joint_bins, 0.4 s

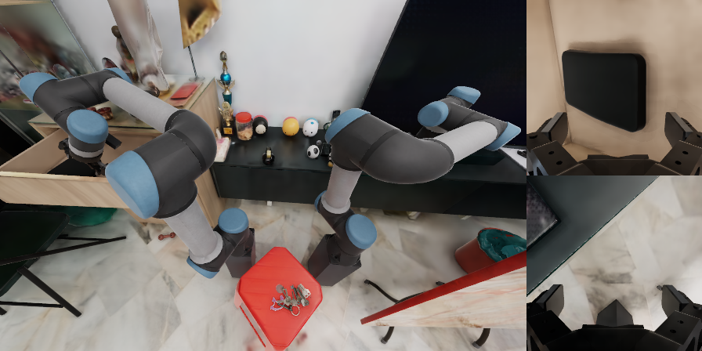R joints -238 -101 104 -94 -89 -17, 333 -531 755, 2 -1 -100, -66 -75 -1, 85. L joints -118 -86 79 53 -282 -102, 80 796 830, 14 70 -70, -13 -68 -72, 85. Camera -328 115 1277, 68 4 -73, 8 -100 1

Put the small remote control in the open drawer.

128 128 128 128 128 128 255 128 128 122 134 128 128 255
